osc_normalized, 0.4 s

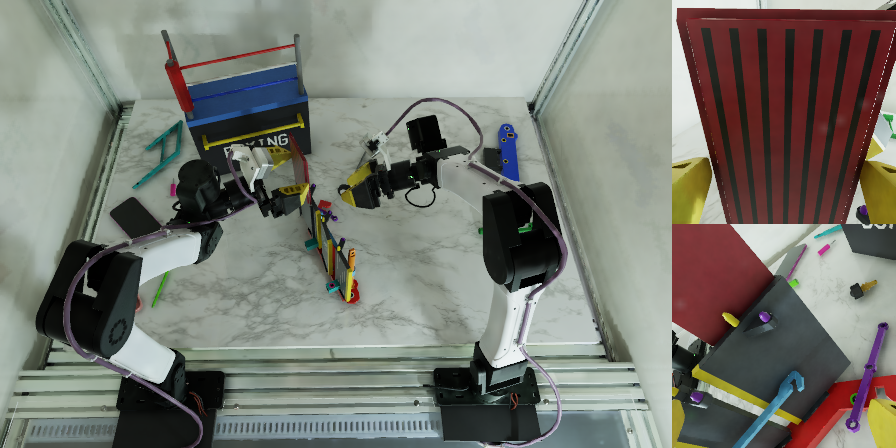R 368 -45 162, -5 95 -32, 80 -15 -58, 93. L 351 62 242, 42 -91 1, -91 -42 -1, 75. Camera -170 -5 946, 50 -1 -87, -1 -100 1

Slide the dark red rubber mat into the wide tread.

[0.000, 0.000, 0.000, 0.000, 0.000, 0.000, -0.98, 0.017, -0.022, -0.002, -0.002, 0.002, -0.006, 0.26]
